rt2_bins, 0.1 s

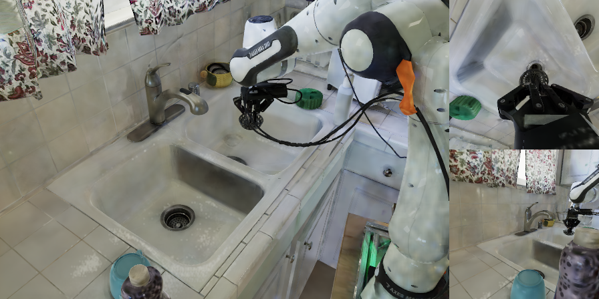R 503 -394 53, 5 -9 -99, 84 54 -1, 11. Camera 194 579 733, 30 -72 -62, -92 -39 0

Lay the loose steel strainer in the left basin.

0 127 135 129 128 127 126 255
